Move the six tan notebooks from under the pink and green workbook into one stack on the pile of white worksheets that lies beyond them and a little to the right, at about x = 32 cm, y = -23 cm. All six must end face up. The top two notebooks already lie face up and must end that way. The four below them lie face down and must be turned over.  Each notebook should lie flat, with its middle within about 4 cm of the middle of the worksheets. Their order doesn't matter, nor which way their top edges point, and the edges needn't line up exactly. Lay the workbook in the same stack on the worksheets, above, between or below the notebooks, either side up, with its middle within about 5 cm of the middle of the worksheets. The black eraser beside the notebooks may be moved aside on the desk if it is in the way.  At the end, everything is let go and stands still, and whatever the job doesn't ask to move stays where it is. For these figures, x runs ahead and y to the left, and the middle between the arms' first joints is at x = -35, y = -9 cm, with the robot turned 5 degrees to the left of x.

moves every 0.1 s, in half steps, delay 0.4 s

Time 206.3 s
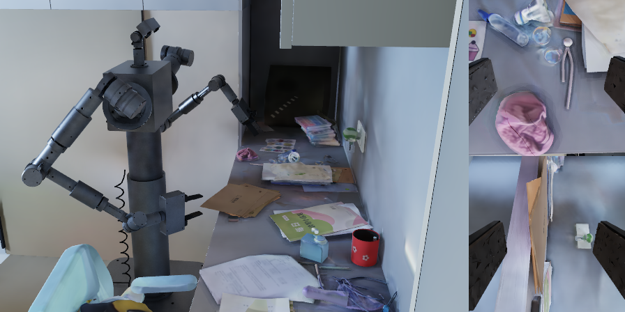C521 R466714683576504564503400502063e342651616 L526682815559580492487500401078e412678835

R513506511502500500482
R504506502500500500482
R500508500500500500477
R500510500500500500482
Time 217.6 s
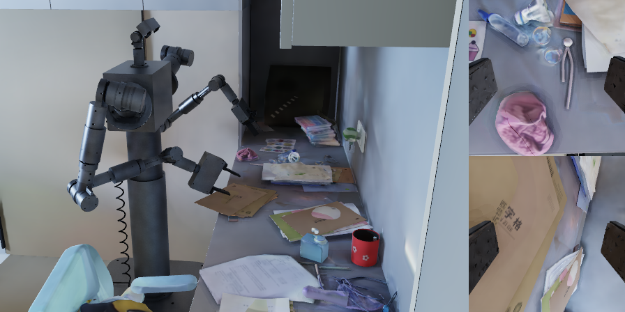C521 R498703706582550528547413516077e368673623 L526682815559580492487500401078e412678835

R497500494500500496500e493498493
R494504479499498492500e479490476
R485508457501498488500e463480458
R470508445502496486500e447466443
R451508443500490484500e436452431
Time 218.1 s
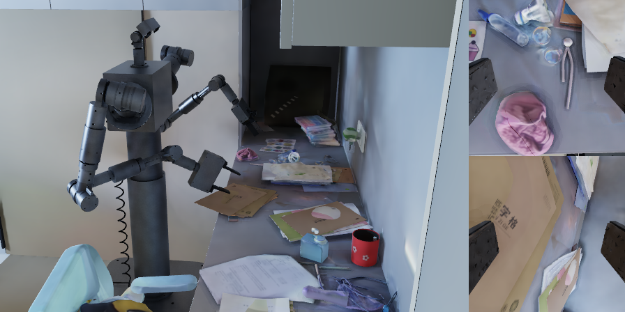C521 R497702706583549528547413515077e368672622 L526682815559580492487500401078e412678835

R432506449500484484500e431440425
R413504459503478488500e429428425
R398502473503474492500e434420429
R392498484506472495500e441418436
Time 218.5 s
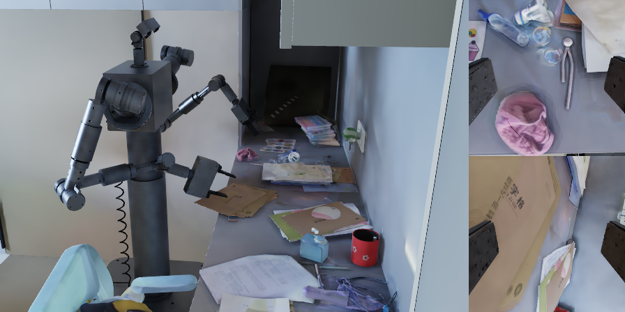C521 R493702698586540531537409516077e359667613 L526682815559580492487500401078e412678835

R399498493504474500500e454426449
R415498499504480502500e468440463
R447500498504486502500e481462478
R480500498e493486491
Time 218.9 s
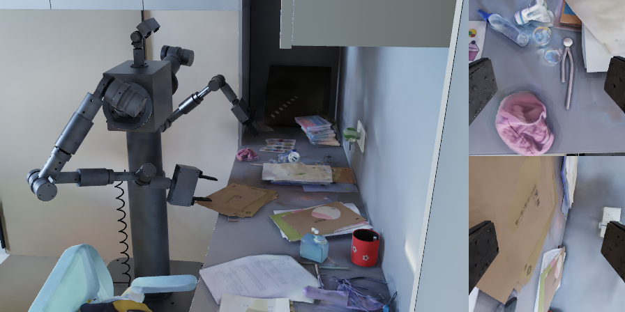C521 R474702691583531547526405518077e346652599 L526682815559580492487500401078e412678835

R496500500
hold
hold
hold
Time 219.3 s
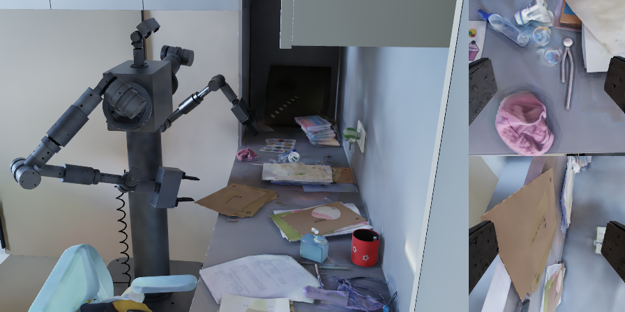C521 R459702691576530558525405518077e339641592 L526682815559580492487500401078e412678835

R498510498504498496500
R496522496509496489500
R496524496511496487500e475494583
R497516494508498495500
R500516496507498493500
R496522496509496489500
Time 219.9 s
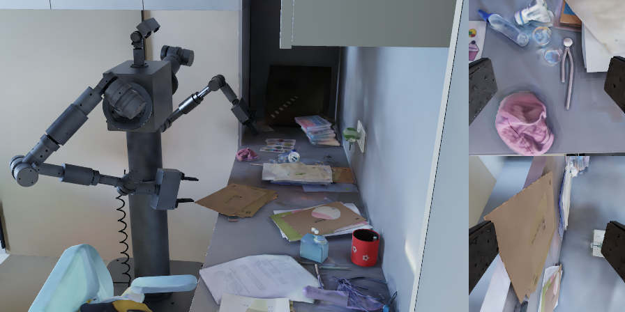C521 R458703691575527561521404517077e337640595 L526682815559580492487500401078e412678835

R495524494511496489500
R500514496507498493500
R506514503507498493492
R509520509509496489492
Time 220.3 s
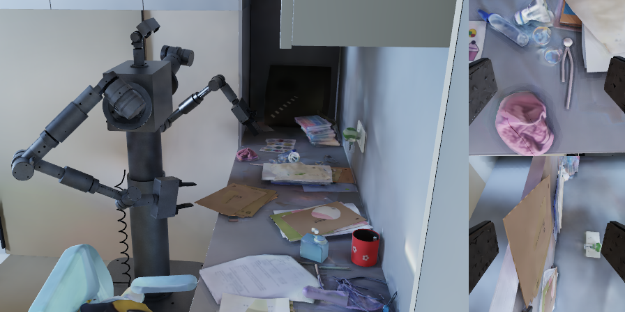C521 R457707690575518564514402511077e335641606 L526682815559580492487500401078e412678835

R511520509509496489500
R516512514505498493480
R520508518504500496480
R520508518504500496494
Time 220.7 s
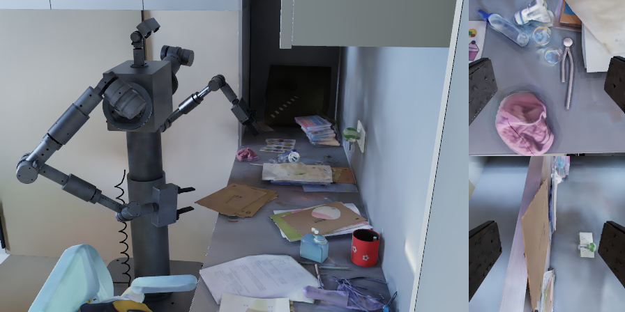C521 R457712690574509567507400506071e338645610 L526682815559580492487500401078e412678835

R520506518
R518504516502500498500
R509506507502500498482
R502508502500500500482
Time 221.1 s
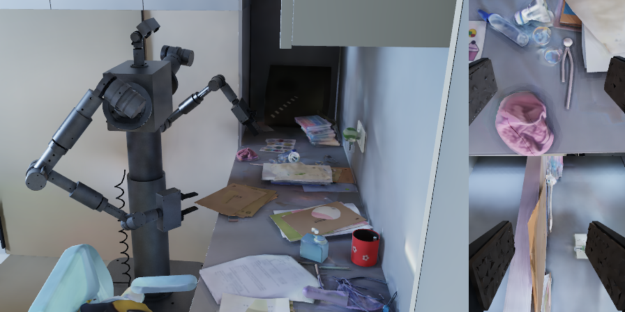C521 R460715692574502568502400502052e342652613 L526682815559580492487500401078e412678835

R500508500500500500477
R500508500500500500481
R500510500500500500477
R500510500500500500481
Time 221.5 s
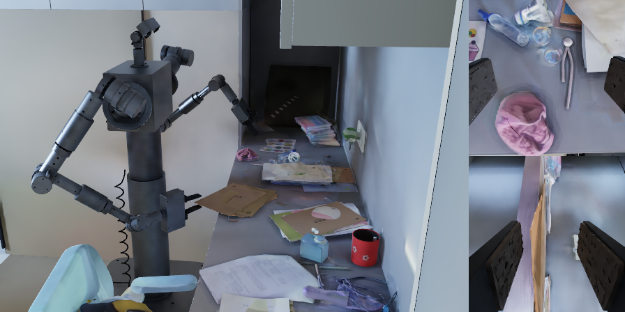C521 R463716695574501568500400500038e345655615 L526682815559580492487500401078e412678835

hold
hold
R500488500
R500476500
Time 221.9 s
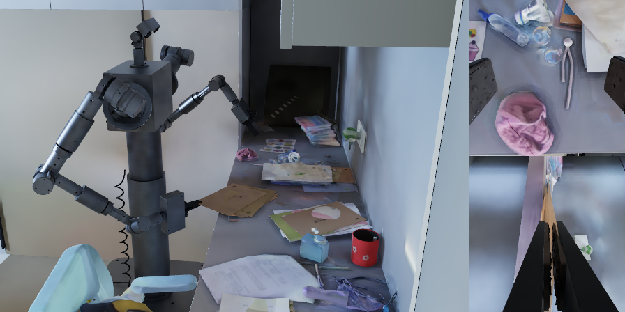C521 R463718695574500568500400500001e346656615 L526682815559580492487500401078e412678835

R500472498
R500474500
R500474500
R498472500
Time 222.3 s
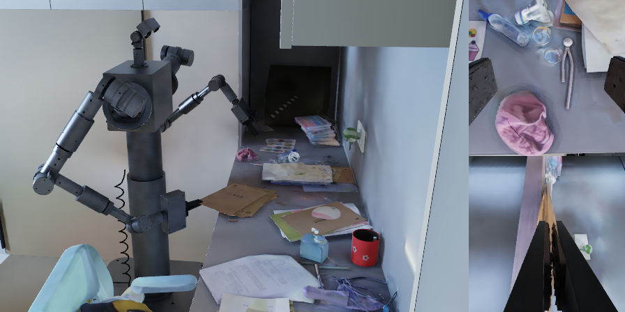C521 R464716695574500567500400500001e346655615 L526682815559580492487500401078e412678835

R500472500
R500476500
R498476500
R500472500
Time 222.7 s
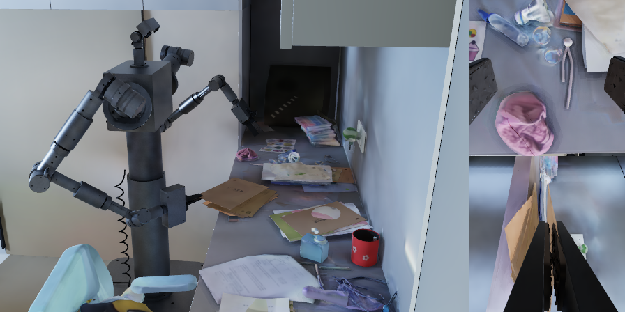C521 R464710695574500567500400500001e344653614 L526682815559580492487500401078e412678835

R500472500
R498474500
R498472500
R500472500
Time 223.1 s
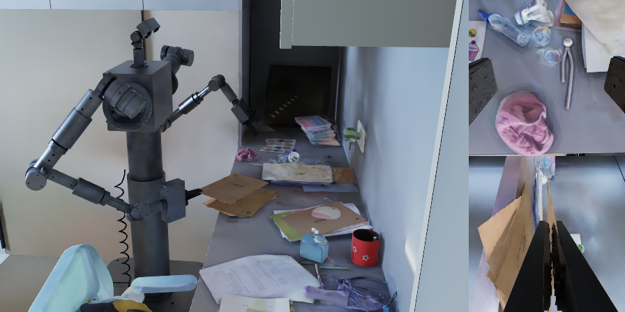C521 R464705695574500567500400500001e341650612 L526682815559580492487500401078e412678835

R500472500
R498476500
R498486500
hold
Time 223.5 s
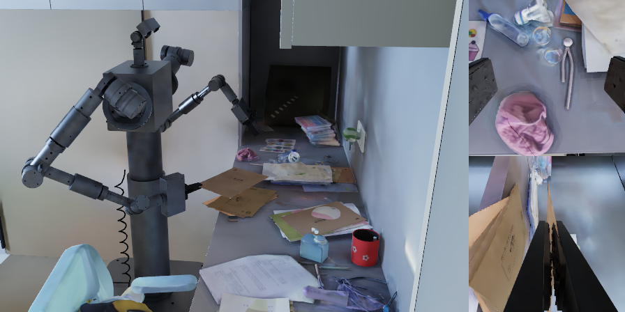C521 R464698695574500567500400500001e340648610 L526682815559580492487500401078e412678835

hold
hold
R516502496500504500499e505508506
R559510483496512498499e520526516
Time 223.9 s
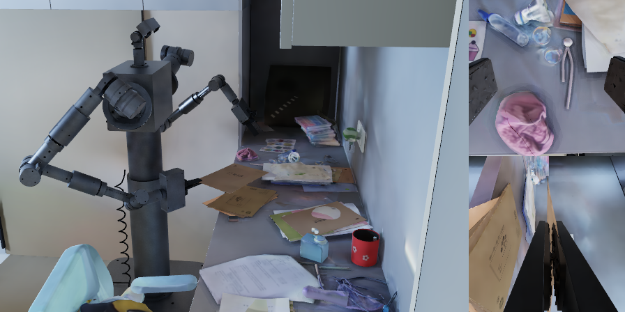C521 R464695695574500567500400500001e339647609 L526682815559580492487500401078e412678835

R613516465490522497499e539550528
R657510450488532497499e559566540
R686500439490542499499e576576552
R692494432492546501499e589576561
R686484433496546504499e596568568
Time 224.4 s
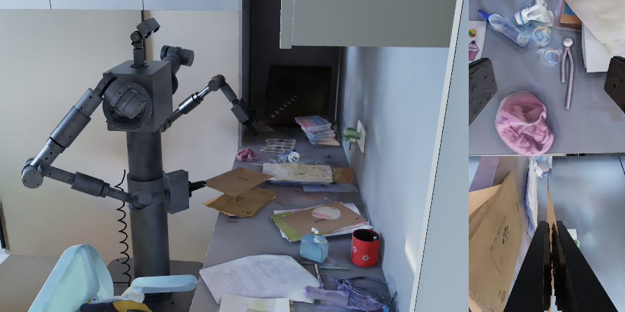C521 R472697692578502563500400503001e342650611 L526682815559580492487500401078e412678835

R672476437501544510499e601558573
R645474450506540513499e597544574
R617474463506534513499e586530571
R586482478509526513499e573518560
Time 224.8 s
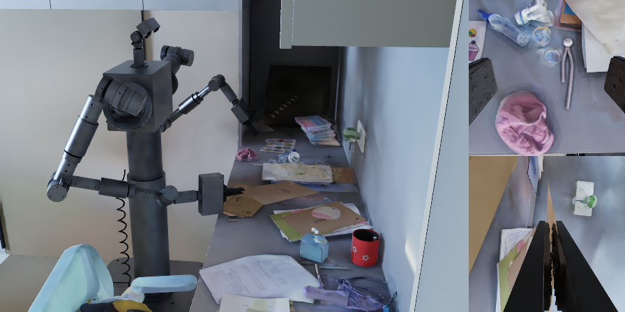C521 R511698678593507535503401511001e357665622 L526682815559580492487500401078e412678835

R558486494509518511499e553510546
R532490498505512508499e531504529
R510496501e511500511
hold
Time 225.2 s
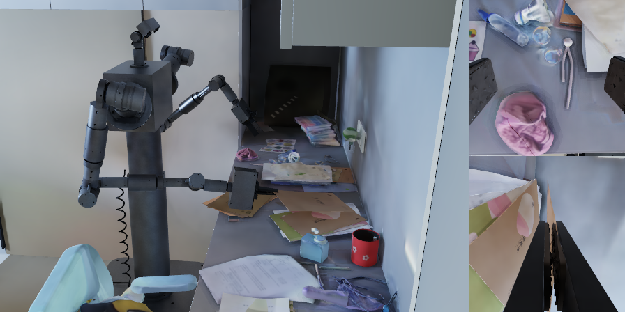C521 R539694667598516508516401505001e376674636 L526682815559580492487500401078e412678835

hold
hold
hold
R500510500500500504499
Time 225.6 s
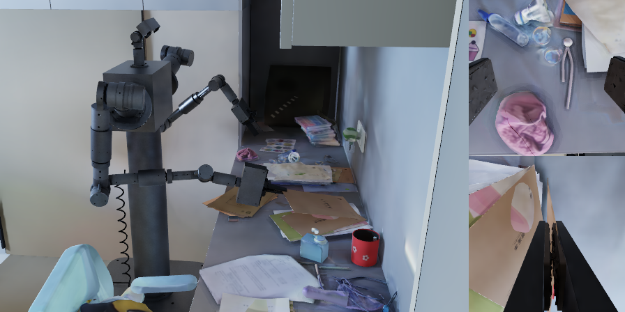C521 R545693666598521501521402500001e383675642 L526682815559580492487500401078e412678835

R500520500499500510499
R504522500500498516519e534524442
R506518499500498522519e545526437
R510518499498500522527
R510520499498500522519
R512520503500500522524e555514474
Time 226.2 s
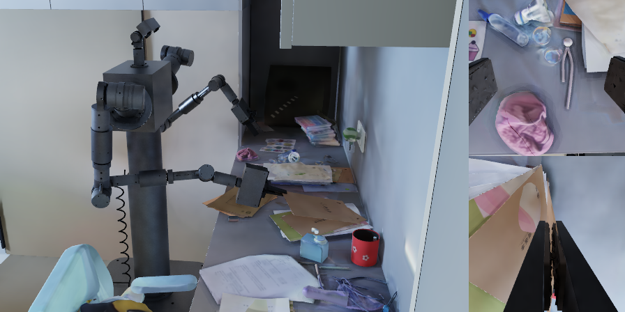C521 R545696666596526501526403500007e385676639 L526682815559580492487500401078e412678835

R514522500500500522519e558512479
R516520500500498522524
R514522502500500522519
R510512501500500514505
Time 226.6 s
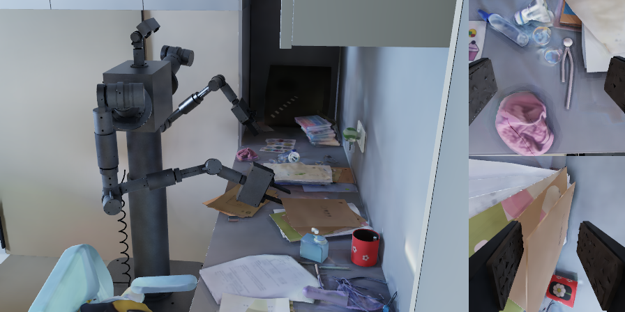C521 R547700667591543501543409500046e394680631 L526682815559580492487500401078e412678835

R492502499
R478500500
R474500501
R476502499e480500486
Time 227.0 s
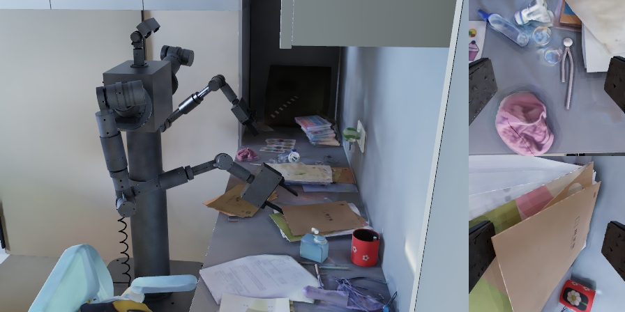C521 R550705666583556501556417501078e404682629 L526682815559580492487500401078e412678835

R482502498e488502483
R482494500
R478488500
R478488498
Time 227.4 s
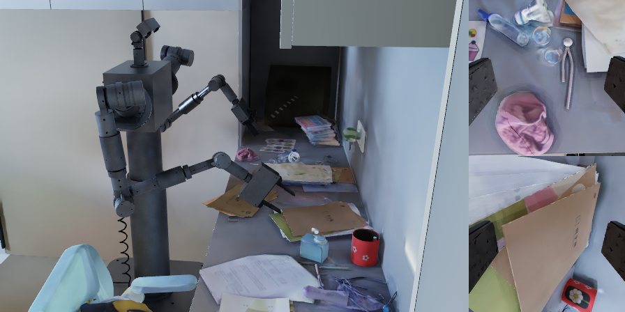C521 R546705667582557501557418501078e403681629 L526682815559580492487500401078e412678835

R484484498
R486478500
R486476502
R488476499
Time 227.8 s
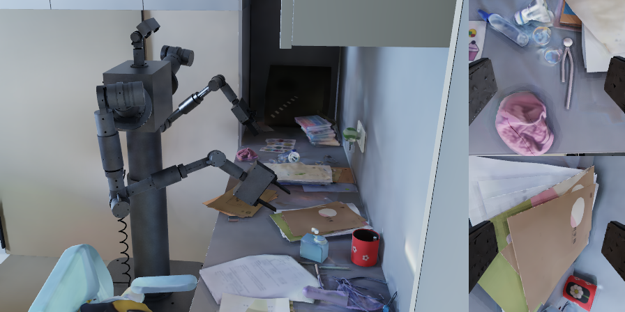C521 R542703666582557501557418501078e400681627 L526682815559580492487500401078e412678835

R494486501
R498498500
hold
hold
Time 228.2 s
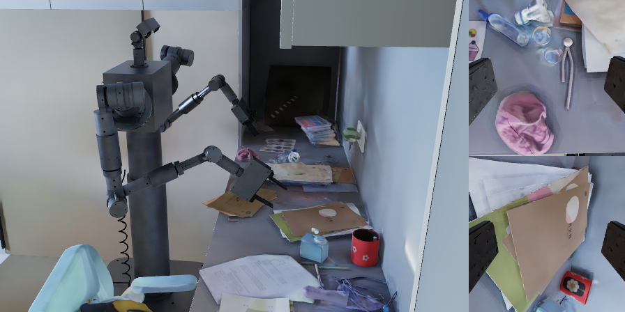C521 R539698666582557501557418501078e397681628 L526682815559580492487500401078e412678835

hold
hold
R502496498500500496500e497500490
R502488496496494486500e490502463
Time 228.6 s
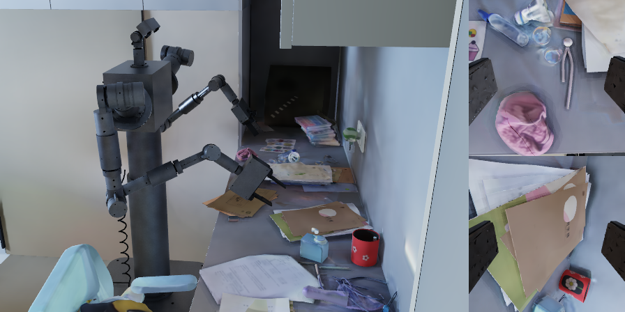C521 R538697666582557501557418501078e397681627 L526682815559580492487500401078e412678835

R496478496493486477500e481502424
R480476504491478471500e474496392
R456480519490468467500e467484365
R424494537495458470500e459468348
R385512549498450478500e456448342
R351530555501446488500e455430346
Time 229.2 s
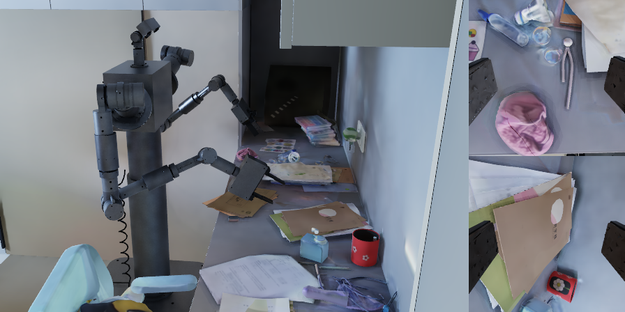C521 R538693667589546506546411507078e394680616 L526682815559580492487500401078e412678835

R328542549504446498500e460420362
R317544536505450506500e466412375
R326542523505456511500e473416400
R362530511505468511500e480432430
